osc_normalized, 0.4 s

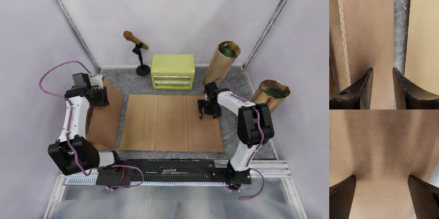R 333 -202 21, 18 2 -98, 8 -100 -1, 79. L 305 392 174, 56 3 -83, 7 -100 1, 28. Camera -98 6 853, 49 7 -87, 8 -100 -3

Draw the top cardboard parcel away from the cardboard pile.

[0.000, 0.003, 0.000, 0.000, 0.000, 0.000, -0.89, 0.001, -0.004, 0.002, 0.000, 0.002, -0.006, 0.33]
